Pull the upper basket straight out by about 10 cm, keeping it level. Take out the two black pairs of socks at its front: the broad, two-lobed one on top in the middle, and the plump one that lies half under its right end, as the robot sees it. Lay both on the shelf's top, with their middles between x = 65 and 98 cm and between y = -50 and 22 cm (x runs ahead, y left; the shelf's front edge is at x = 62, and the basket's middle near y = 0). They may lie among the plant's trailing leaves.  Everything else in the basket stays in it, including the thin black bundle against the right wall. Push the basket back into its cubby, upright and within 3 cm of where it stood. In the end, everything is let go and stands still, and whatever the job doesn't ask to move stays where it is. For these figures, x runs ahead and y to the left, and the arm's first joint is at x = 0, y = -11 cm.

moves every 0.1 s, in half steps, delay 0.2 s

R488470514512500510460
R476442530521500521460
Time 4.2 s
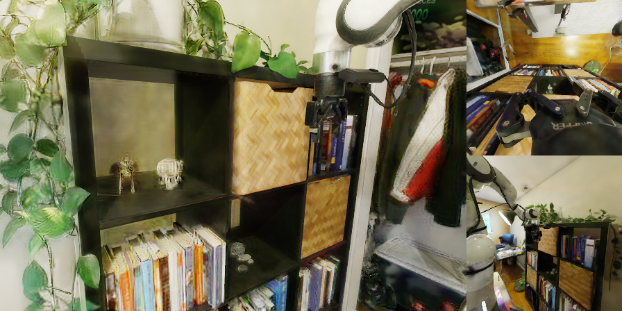C511 R561521416507600507420510441088e646426335

R468414541531498530460
R471396545537500533470
R475390546540500534480
R479390546542500534490
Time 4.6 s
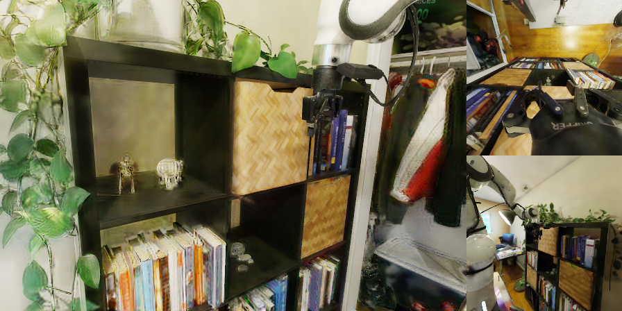C511 R556515420498599515420507441060e647426333

R481394547542500534500
R483398549540502534500
R483400549540502534500
R484400551539502532500
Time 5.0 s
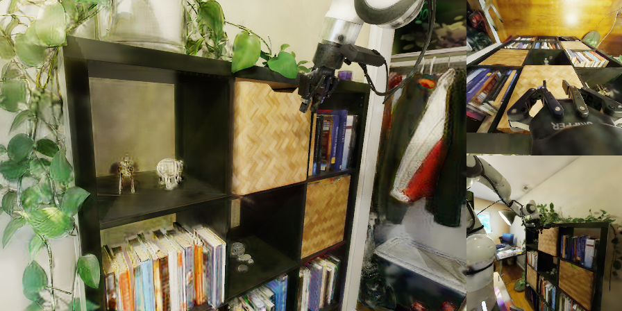C511 R549499427480592533420504441045e652427327

R482400551541502532500
R482398551539502532500
R491428536530502522500
R501460520518504513500
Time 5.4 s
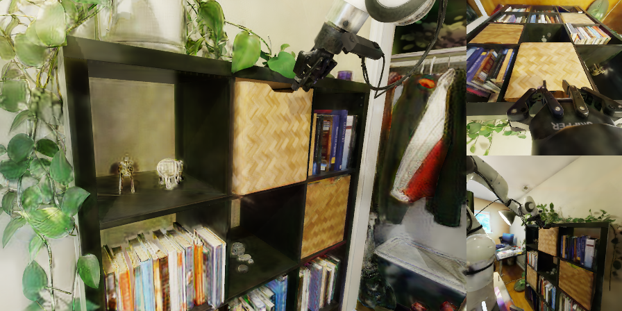C511 R544484434464579549420500441045e655428323

R510482511511504504500
R511490506507504503500
R511492504506504501500
R511492504506504501500
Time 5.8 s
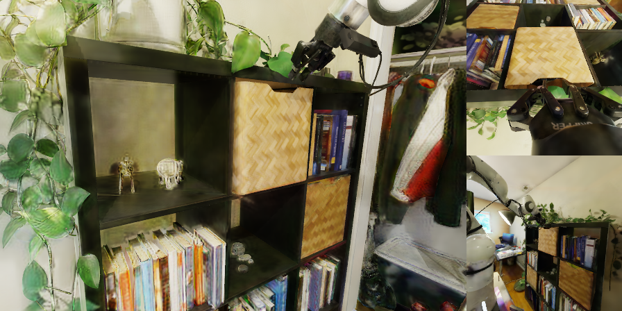C511 R542478437458572555420499441045e655428322

R510494502
R508496501
R504498499
hold
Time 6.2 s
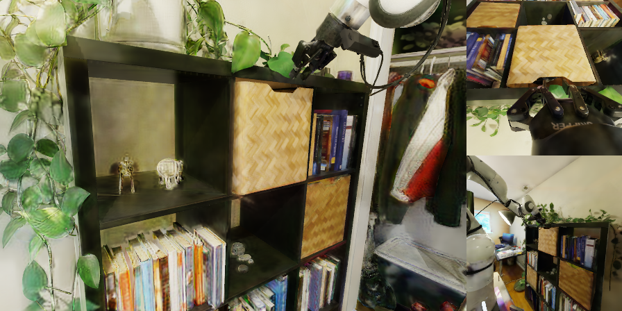C511 R543477437459571557419500442045e655429321

hold
hold
hold
R481512523
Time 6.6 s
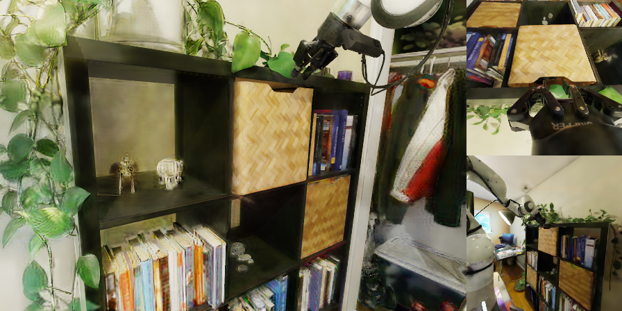C511 R544477437459570558419500442045e655429320

R464526544
R459530549
R454534556
R450530558
R452522554
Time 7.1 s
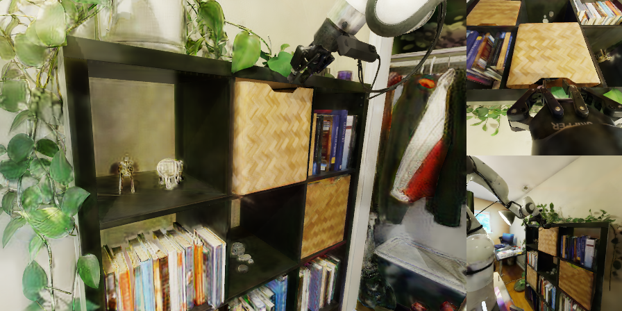C511 R542480440459570559418501442045e653428323

R453518552
R456516545
R458514543
R461516538
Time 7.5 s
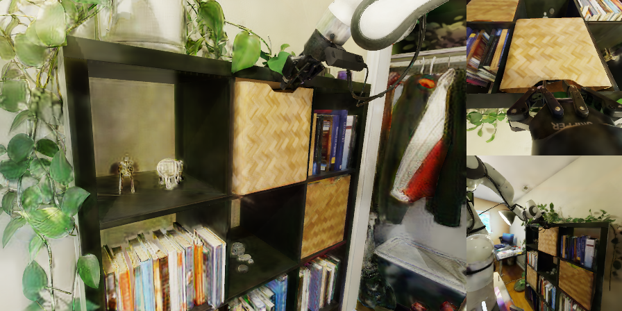C511 R538484446459570558418501442045e647426329

R463520538
R467530533
R470540531
R484538513493498497500
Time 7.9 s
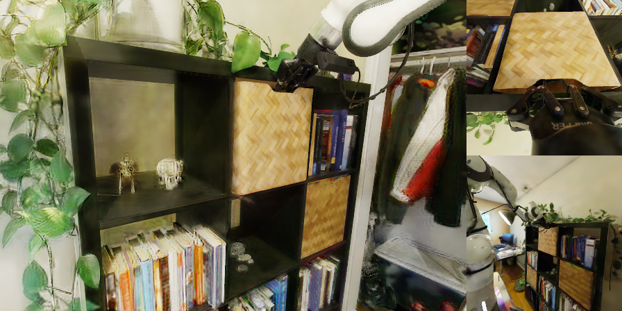C511 R535486450459570559418501442045e644426333

R497538492491498495500
R509538476482498489500
R519544465473498480500
R525546454463498473500
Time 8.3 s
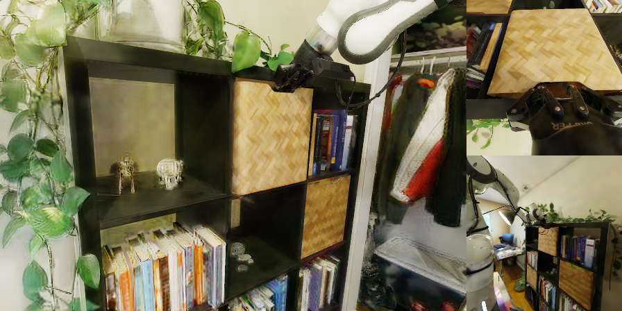C511 R533488452459569559418500442045e642426336

R532546444457498470500
R537546438455498469500
R538544433453498469500
R540542429450498467500
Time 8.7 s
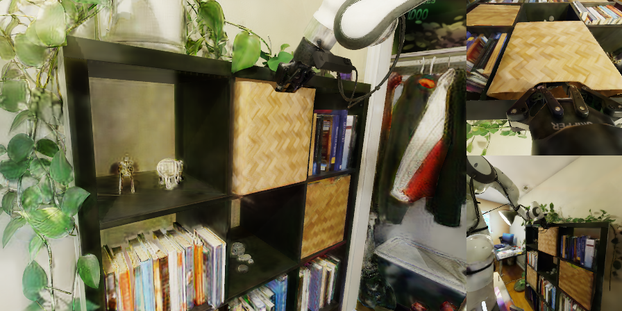C511 R535489450465578551418501443045e643426337

R539540427450496467500
R537538427449496469500
R535536426449496469500
R533534426447496470500
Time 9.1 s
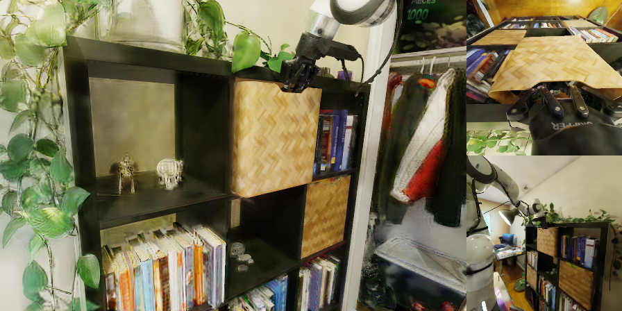C511 R540490445476589539418502443045e643426337

R533532424446496468500
R534530422447496470500
R534528418449496471500
R536524416458494478500
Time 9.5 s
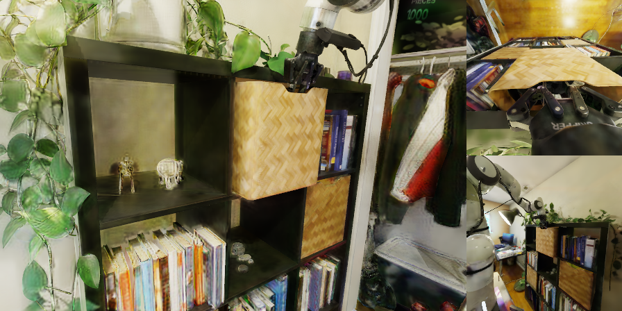C511 R544490440487596524417503444045e641426341

R537522411465494481500
R540520407470494486500
R546516402472496488500
R549514395472496488500
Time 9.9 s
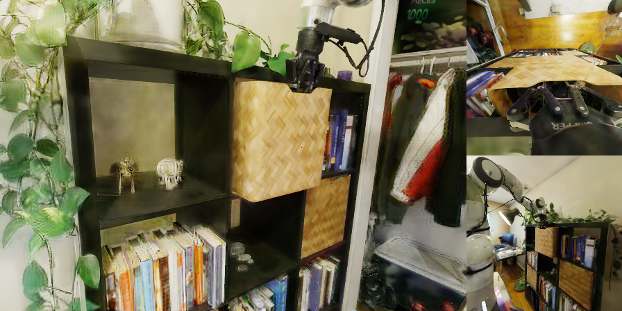C511 R547491437493599514418503443045e639426344

R554514391474496488500
R556512388474496490500
R558512388476496491500
R558510388476496491500
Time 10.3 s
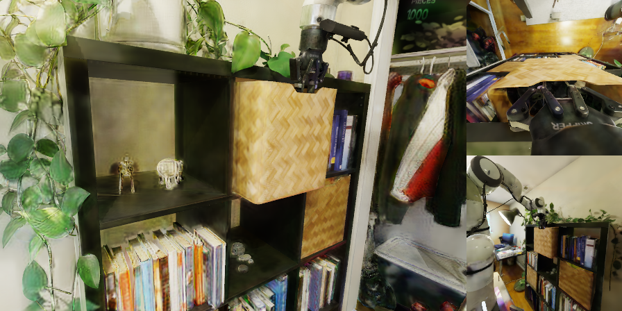C511 R549491433496599511418503443045e640426343

R558508388476496491500
R536506418479496493500
R500500500500500500500
R500500500
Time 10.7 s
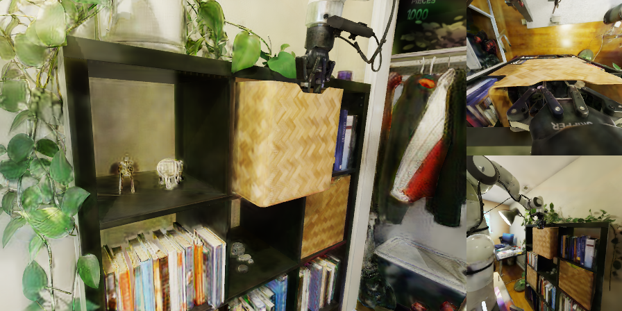C511 R552491429497599510418503443045e642426339

R505500493
R508502487
R510504484e505500491
R510504484
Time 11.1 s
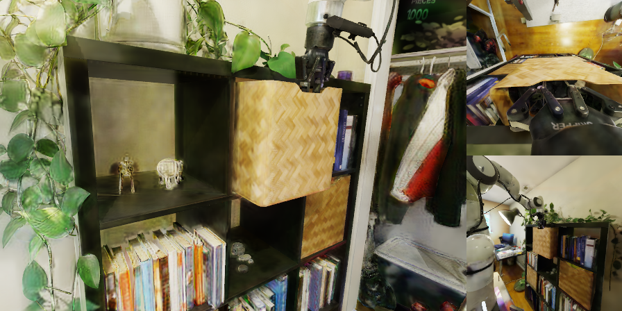C511 R552490430496599511417503444045e642426339

R510504484
R508504485
R508504485
R508504485
R506502487
R504500489
R503500491
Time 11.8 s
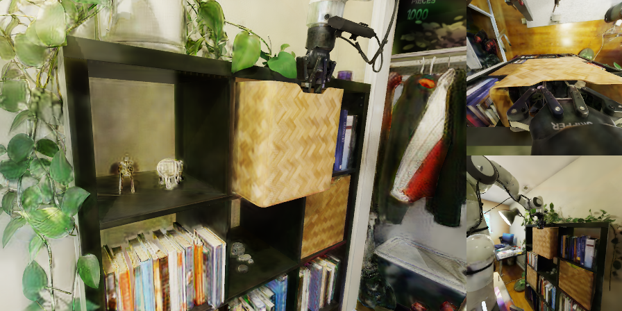C511 R553491429497599511417503444045e642426339

R503500491
R500470500492492499500
R497442509488484498500
R495424533488476500539
R490416556490472500539
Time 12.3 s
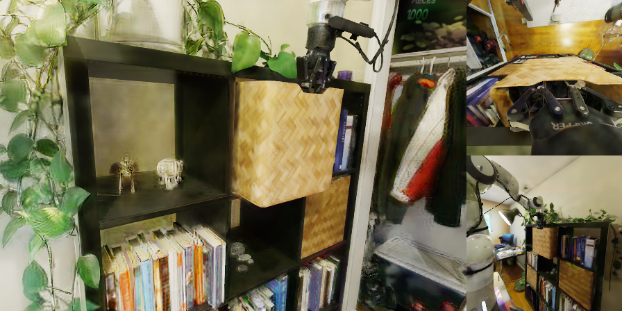C511 R553490429497599511418504443045e642426339

R483422575492470501536
R477432587494470503526
R474456571494478503516
R473476551494486501507
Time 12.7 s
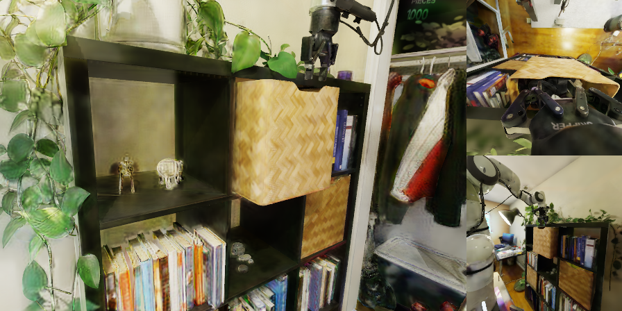C511 R555478434497599510425504434072e641426342

R475490532494490501500
R477494522494492501500
R480494517496492501500
R482492515496494501500
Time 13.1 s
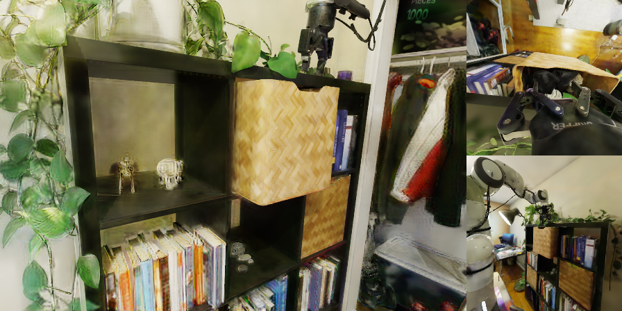C511 R555475440496600509428503431083e638426347

R482492515
R484490513
R487490508
R492492501
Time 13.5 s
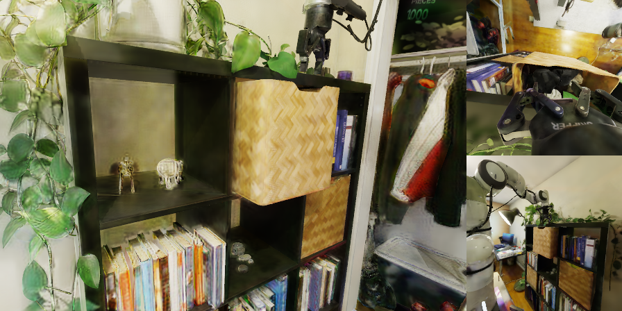C511 R553475441497600507430503429083e637427349

R495494497
R499498494
R501500494
R503502495
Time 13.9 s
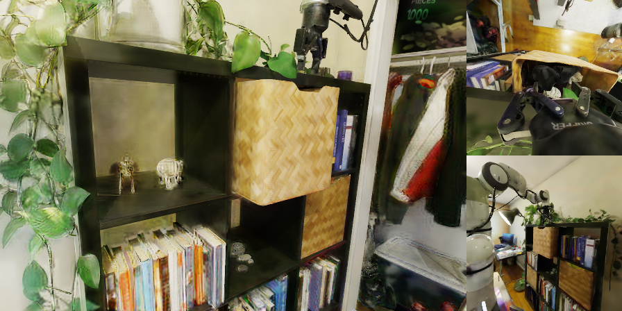C511 R552474442496600507430502428083e636427351

R503502495
R503502495
R503502495
R503502495
R503502495
R503502495
R503502495
R504502497
R504500497
hold
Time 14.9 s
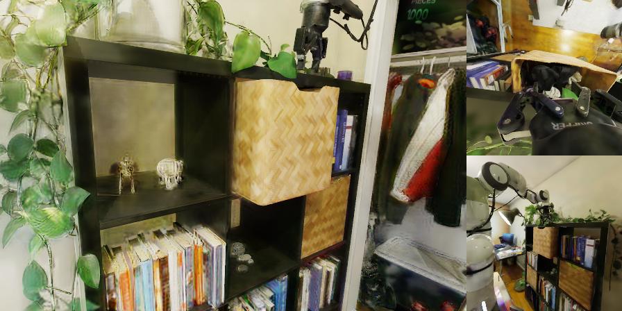C511 R552474442496600507430502428083e636427351

hold
hold
hold
R499502504
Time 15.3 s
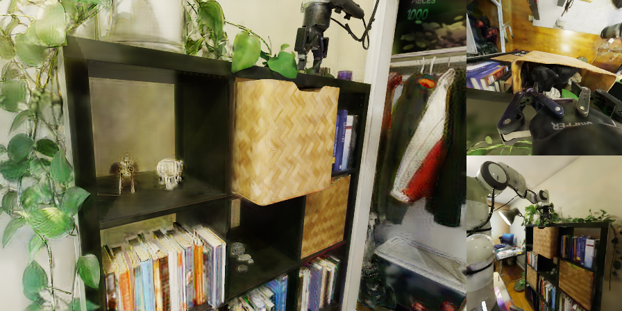C511 R552474441496600507430502428083e636427350

R499502504
R495522521511502508505
R492542538521504517505
R493560546530506524500
R499570545532506525500
R501572534525504520500
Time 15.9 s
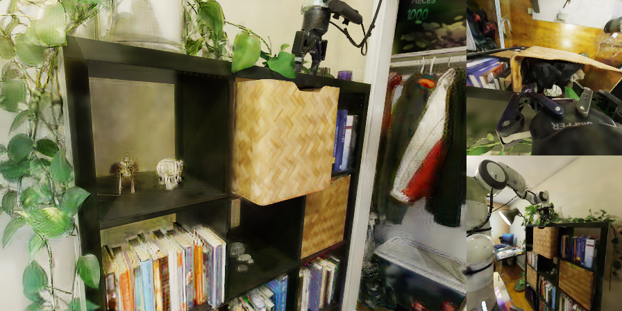C511 R551477445491599513429503429089e637427349

R504566526518504513500
R504548516511502508500
R500538512507500505500
R496530511
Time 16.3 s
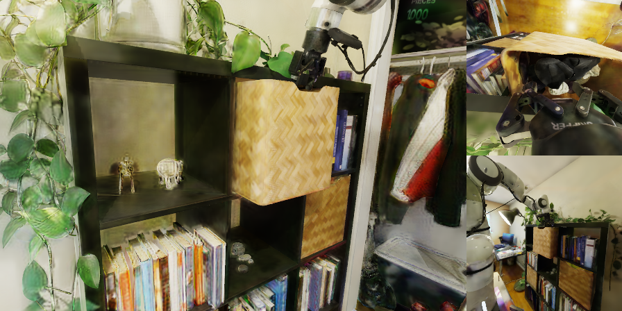C511 R550488451482595524427504431089e641426344

R496526511
R494524511
R494518511
R492518513
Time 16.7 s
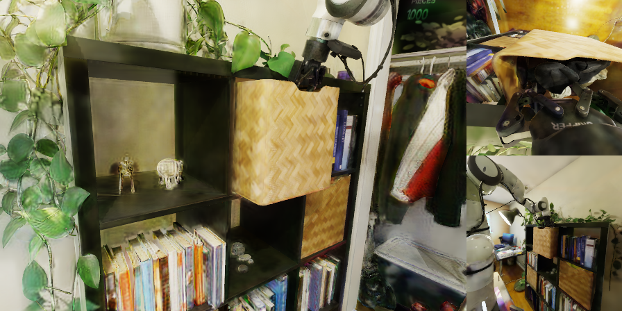C511 R550493452481595526427504432089e641426344

R492518513
R490522516
R488524516
R490522516
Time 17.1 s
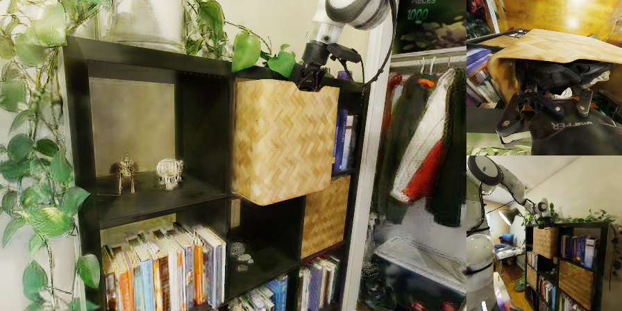C511 R550495453480594526427504432089e641426344

R490520516502500498460
R490518514502500498460
R492516513502498498460
R492518511502498498460
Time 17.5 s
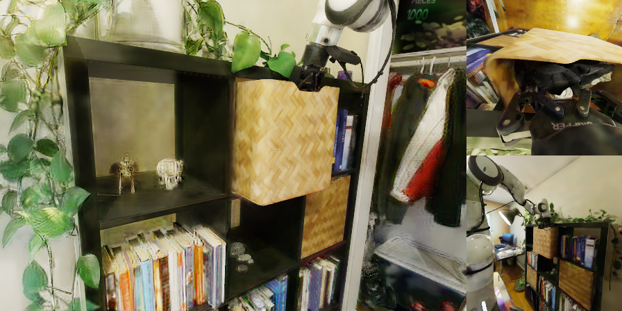C511 R549496453480594527427504432081e641426344

R494520511499498496460
R495520509499498496460
R495520505499498496460
R492522499497496494465
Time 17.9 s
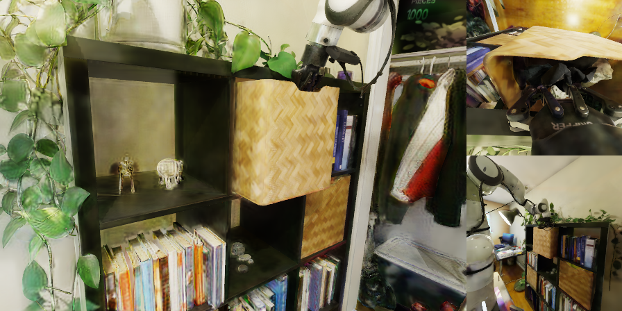C511 R549495454479594528426504433040e641426344

R492522499497496494475
R493524497497496494484
R495526497497496494487
R495526497497496494487
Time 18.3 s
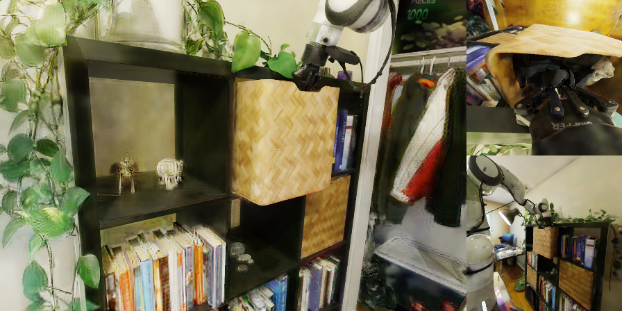C511 R549494455478593529426504433013e641426344

R495526497497496494487
R495526497497496494490
R498504490497496494490
R503484483497496494490
R509448478493498491490
R516416473488498488490
R519380469484498486490
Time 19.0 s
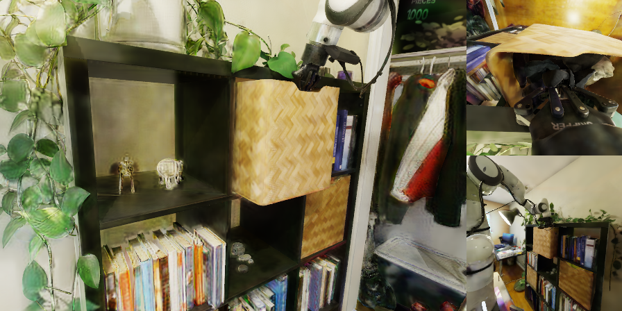C511 R549494455478593529426504433013e641426344

R520352473482500487490
R516336483484500488490
R514332496486500490490
R507338517493502497490
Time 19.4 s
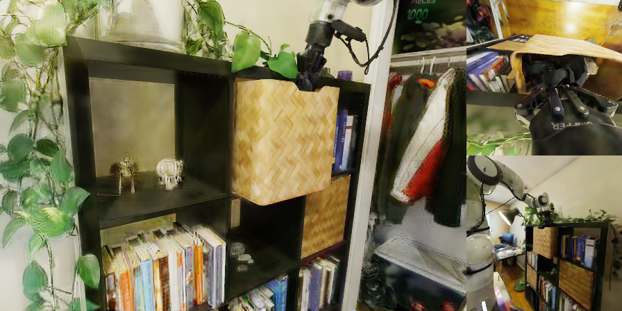C511 R553479450484596522426503433012e641426344

R502344536500502502490
R497366573505502505490
R495386600509502507490
R494428618509500507490
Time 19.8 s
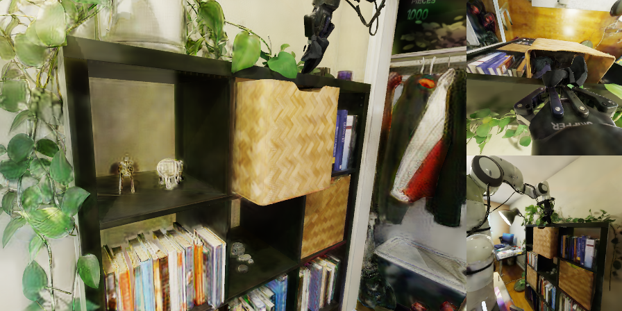C511 R555456450485597521425503434012e639426347

R493462625509498503490
R493486623506498501490
R492492590504496501490
R490492591506496501490
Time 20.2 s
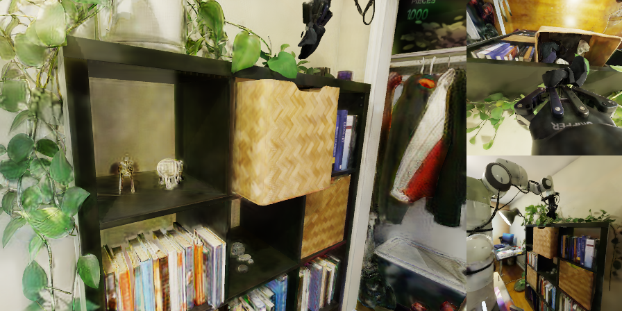C511 R555446463481595526424502436012e635428356

R490488593509496503490
R490486605511496504490
R491488584510496502490
R495496588511496504490
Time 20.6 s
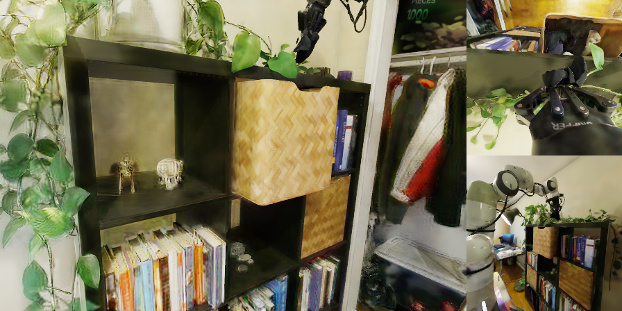C511 R555447475480594527423502436012e631431365

R498502591511494504490
R503504599511494504490
R515518599509494505490
R523528594505494503490
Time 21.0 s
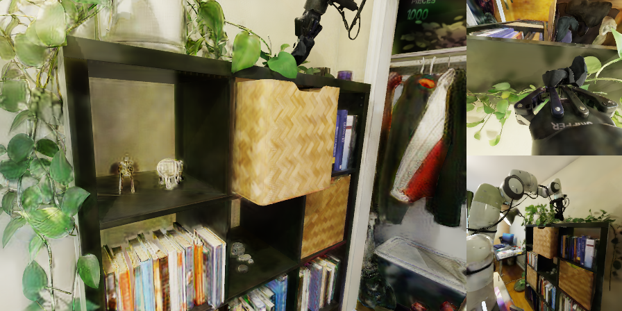C511 R555449487478593531423503436012e628434372

R522528578505494503490
R524528563502494502490
R520524552504494501490
R519520542504494501490
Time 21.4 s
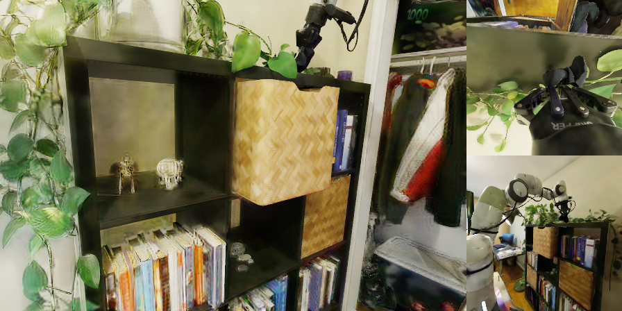C511 R560455498478592532423504436012e628437378

R518522536
R517528530
R514530524
R513534518
